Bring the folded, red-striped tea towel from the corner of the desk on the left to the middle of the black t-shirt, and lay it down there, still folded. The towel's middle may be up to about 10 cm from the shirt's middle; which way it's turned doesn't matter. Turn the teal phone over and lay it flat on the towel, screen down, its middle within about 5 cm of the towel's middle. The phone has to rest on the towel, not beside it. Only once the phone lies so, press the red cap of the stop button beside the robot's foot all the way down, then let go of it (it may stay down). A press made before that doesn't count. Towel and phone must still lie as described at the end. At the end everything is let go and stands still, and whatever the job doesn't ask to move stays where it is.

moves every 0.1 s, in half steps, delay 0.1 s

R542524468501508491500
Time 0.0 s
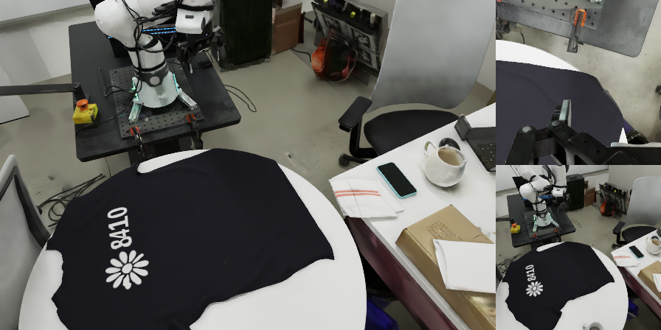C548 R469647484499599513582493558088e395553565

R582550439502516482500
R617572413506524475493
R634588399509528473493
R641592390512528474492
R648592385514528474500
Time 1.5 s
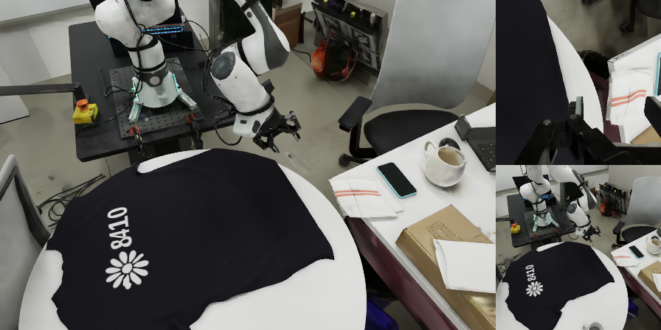C548 R533686436551585509584448515064e444556498

R635602398503520473500
R622606414501518478500
R606610441500512487500
R596612461499508492500
R570582475498506494500
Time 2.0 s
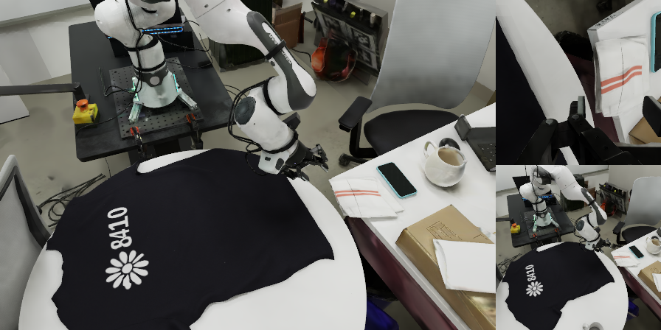C548 R554704423562578506578438505061e456576481

R546550479496504495500
R527522482496504495500
R515504484497504497500
R510498486
R507500489
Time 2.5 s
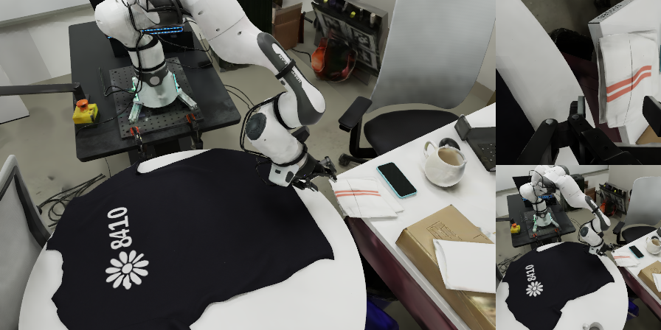C548 R561712421563577505577437504061e461586476

R504502494
R502506499
R501506502
R501504502
hold
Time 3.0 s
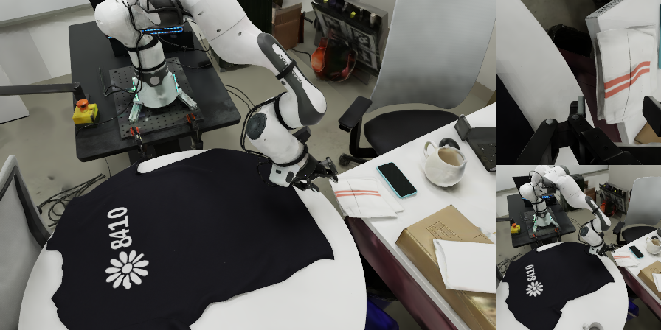C548 R561712420564577503577436504061e461586476

hold
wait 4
R512508504499494498500
R526516508501488496500
R540522511500484494500
R548528515502480493500
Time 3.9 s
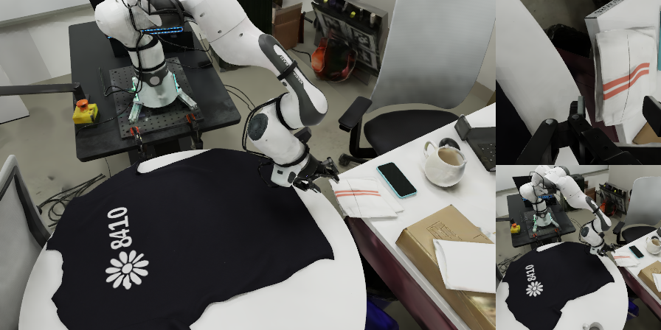C548 R563712421564577504576436506061e462588476

R543530512504484494500
R535528509505488496500
R530528506503492497500
R527526505504494499500
R527528505504494499500
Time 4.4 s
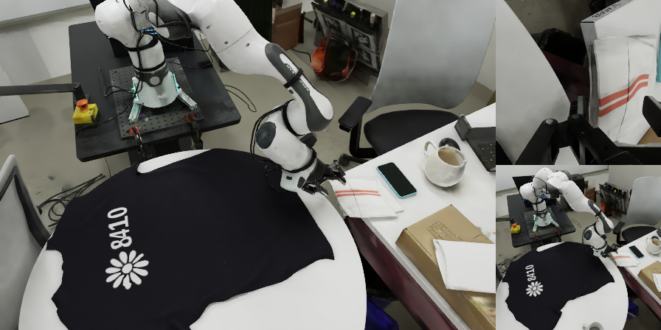C548 R570717422566575507574434510061e465594475

R527528505504494499500
R527530505
R525530506
R525526504
R524522502
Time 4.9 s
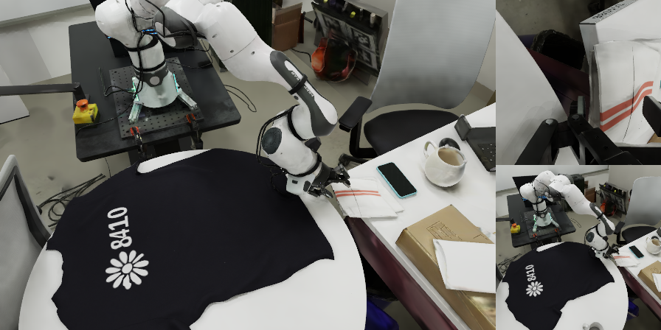C548 R574722423566575508574433511061e468599475

R520516501
R513510502
R506506500
R502504499
hold
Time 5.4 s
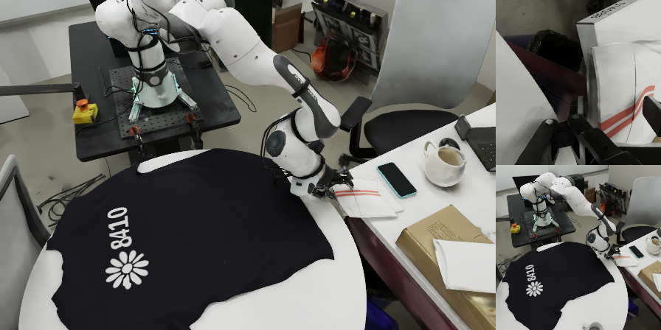C548 R577724424567574508573433512061e469603475

hold
R499504503
R499504504
hold
hold
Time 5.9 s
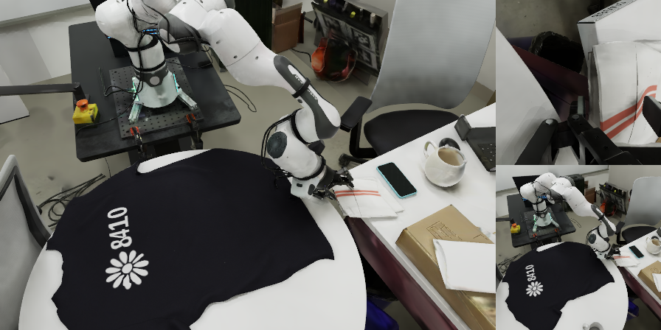C548 R577724423566575509574433511061e469603475

hold
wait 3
R502494499
R504488501
R504484501
R503480501
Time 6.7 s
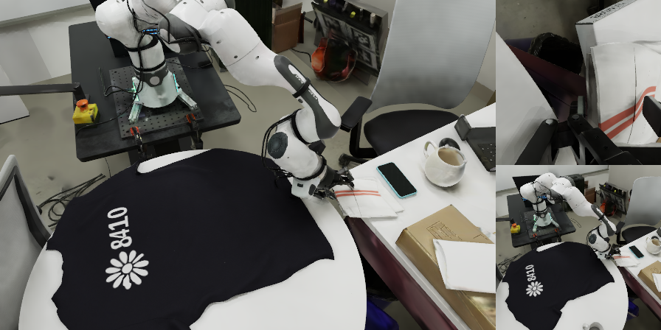C548 R577724424566574510574433511061e470603475

R498480501
R494480502
R490480502500500500483
R486480503500500500483
R484482504500500500469
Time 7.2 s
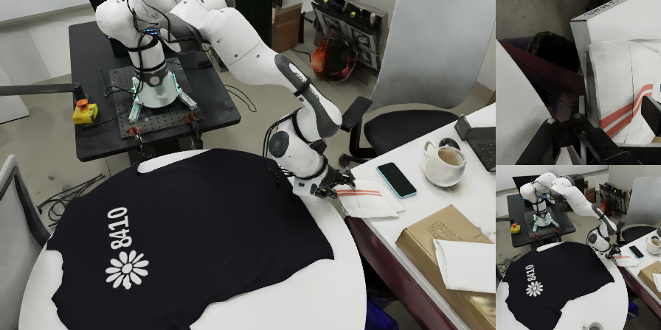C548 R578723423566574510574433511053e470603475

R481482505501500502479
R479482506501500502466
R477484506501500502472
R477482508501500502472
R480482509502500499482
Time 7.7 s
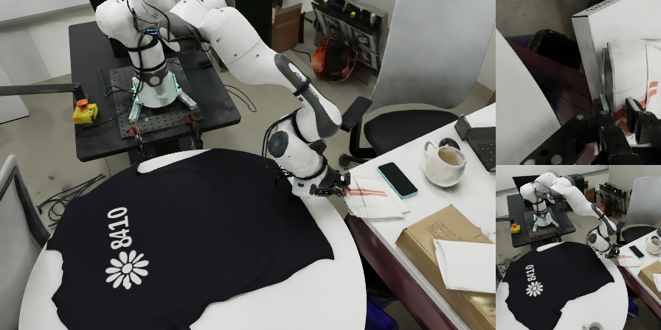C548 R577723422566575509574433511014e470603475

R480478509502500499491
R478474510502500499491
R474458509501500502491
R469442509500498506491
R465430510501498508491
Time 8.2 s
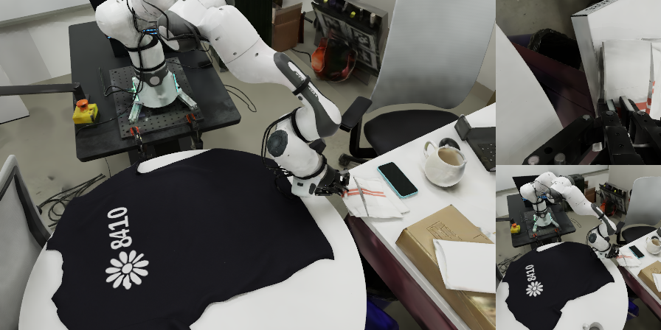C548 R577721422566575509574434511009e469601475

R462424512502498510491
R459424515500500511491
R457426516500500513491
R463446520500500511491
R467464520501500508491
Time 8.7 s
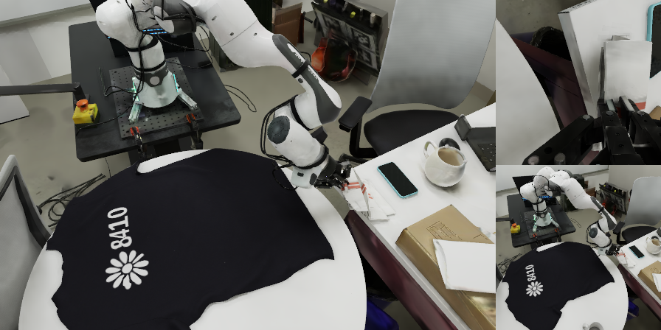C548 R574710420563577508577437512009e468592478

R471480521
R474490518
R478492514
R479490514
R485488512
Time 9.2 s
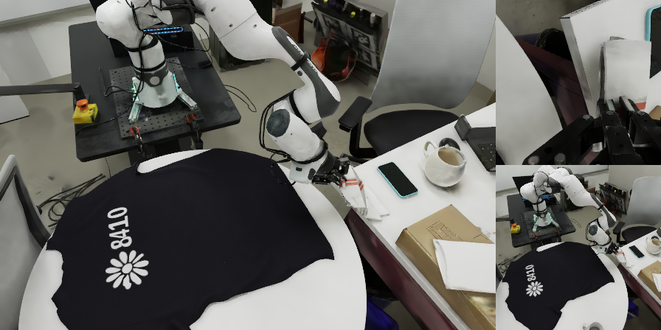C548 R572708421561579508578439511009e467589480

R489488510
R494492506
R497496503
hold
R501504497
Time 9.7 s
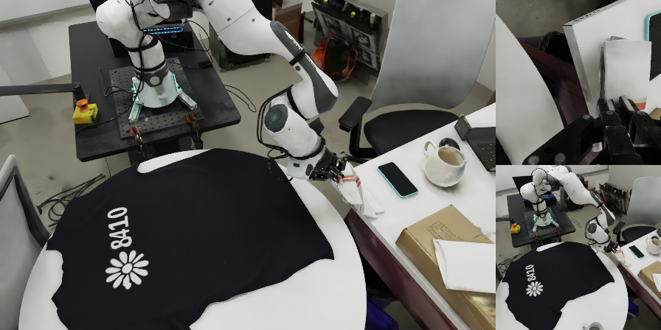C548 R570706423560579509579439512009e466586481

R503504497
R504502494
R504502494
R504502494
R505502496
R505502496
R506502498
R506502498
R506502498
R506502498
R506502498
R506504498
R504502499
hold
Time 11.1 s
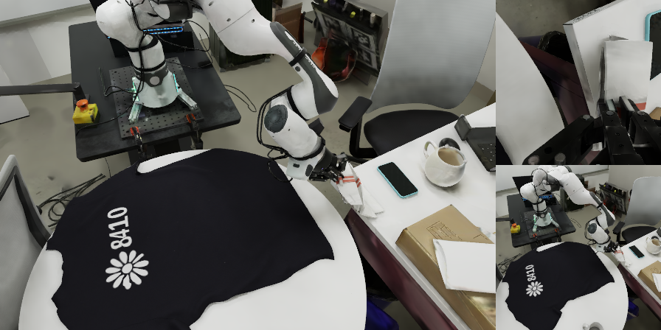C548 R570706423560579509579439511009e466586481

hold
hold
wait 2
R464500496
R431502491
R400502487499500503491
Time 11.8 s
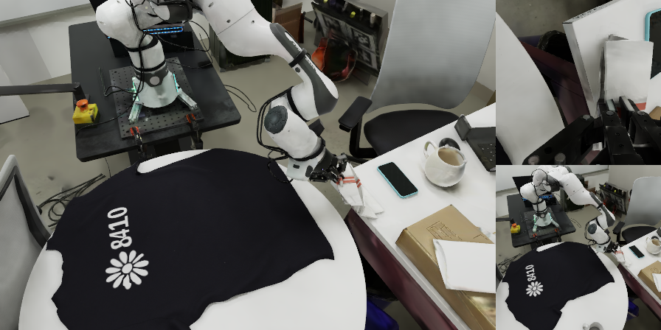C548 R570707422560579508578439511009e465586480

R379498488
R371490496499502504491
R371482502
R369480507
R365480508499500503491
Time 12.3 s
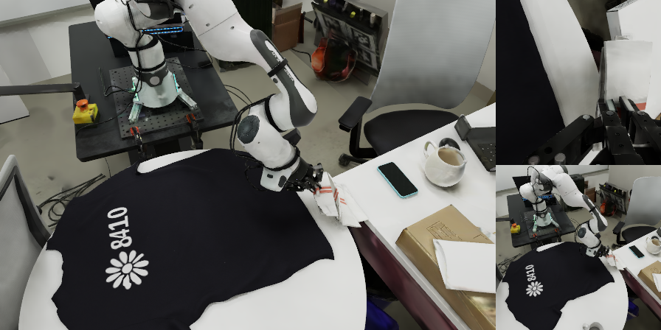C548 R550710415559580507580440509009e457582476

R353482506
R346484502
R336486500
R333486496
R330486495
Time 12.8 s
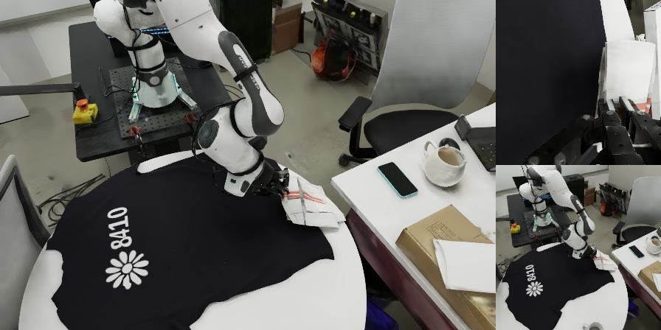C548 R525710412559581507580441509009e446575474

R332484495
R334484494
R336484493
R339486494
R339488494
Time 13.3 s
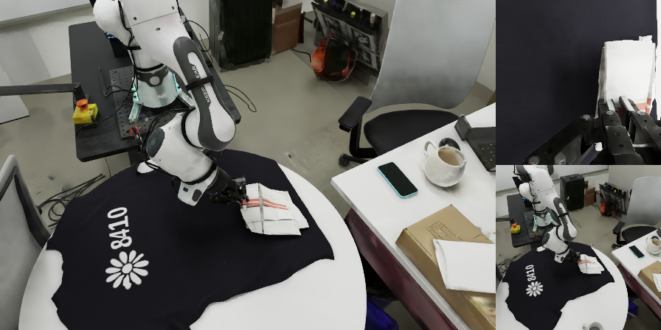C548 R495711406559580507580440508009e434571473

R340488494
R340488494
R347492494
R353494493
R367502497
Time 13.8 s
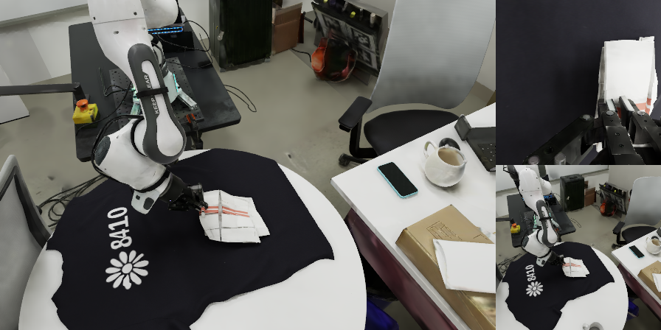C548 R466712401559580507580441508009e424569472

R380508497
R390518497
R398528494
R401536491
R402540487
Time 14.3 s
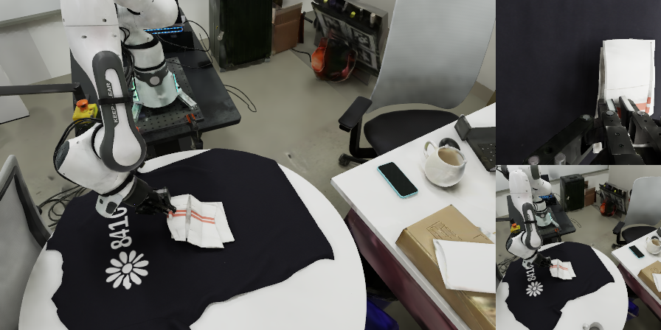C548 R444714400559581507580441508009e416571470

R429530487
R458518490
R483506493
R496500495497496503491
R497498497497496503491
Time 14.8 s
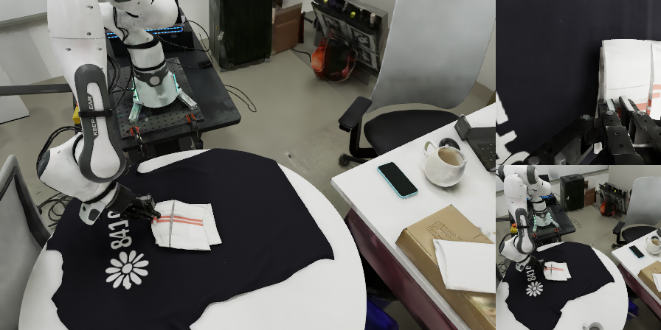C548 R434719399559580507580440508009e412574467

hold
R496500501
R494500502
R494500502
R496498501
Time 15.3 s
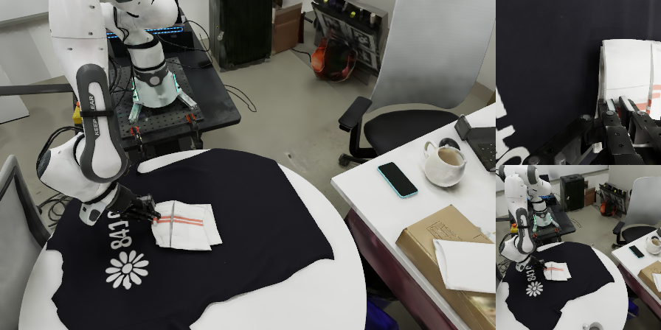C548 R434719398559581507580441510009e412574467

R497498503
hold
hold
hold
hold
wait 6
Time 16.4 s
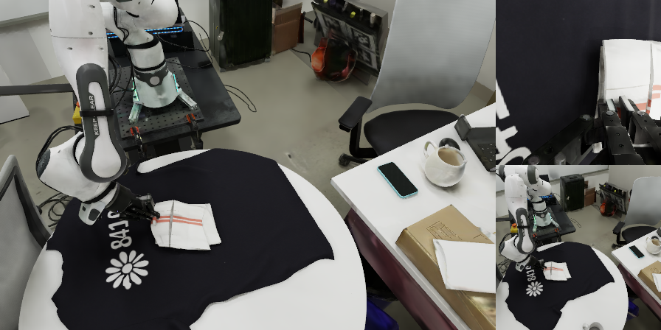C548 R433719399558581507580441510009e412574467

hold
hold
hold
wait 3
R497500497500500500527
R495500498500500500527
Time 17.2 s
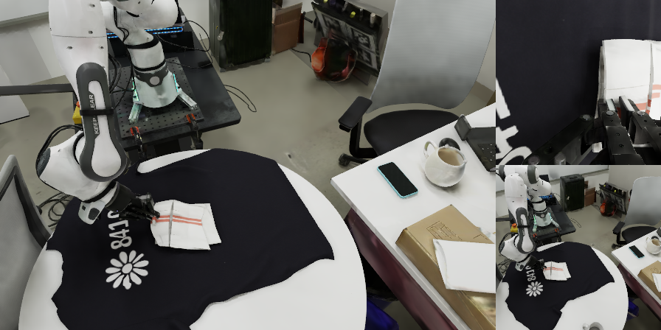C548 R433719399558581507581442510009e412574467

R482496496500500500540
R470494494500500500531
R455476493500500500529
R446458492501500497520
R457422494498498513512
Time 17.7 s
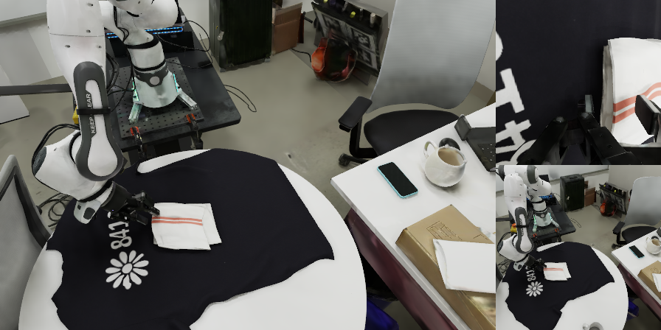C548 R429718398556582506582443510052e412572468

R476392498499498528500
R516370520496498537506
R552360539492498541500
R590362572487496541510
R609368597484492538506
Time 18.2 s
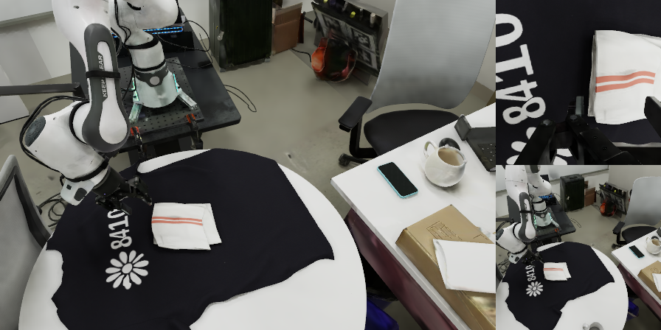C548 R427700397540592504590460516065e416561481

R615372612481492535512
R612374617480492533506
R613382612479492529513
R617388607478492527508
R625410593478494523510
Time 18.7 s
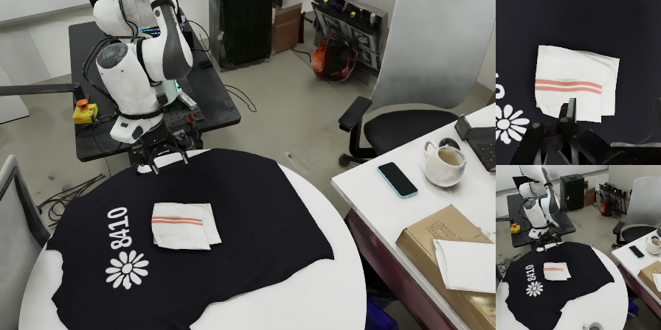C548 R452677415517598495595485528081e420546510

R632428582479496518500
R641458568479500514500
R649480555483500511500
R662506542483502506500
R670522530484502504500
